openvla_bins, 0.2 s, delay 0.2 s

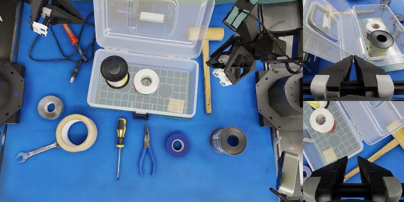R 157 -108 534, -53 -5 85, 58 -75 31, 17. L -197 -222 561, 88 31 36, -24 94 -22, 0. Camera 669, 5 -19 -98

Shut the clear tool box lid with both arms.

133 119 132 136 116 117 47 132 120 133 125 134 124 0
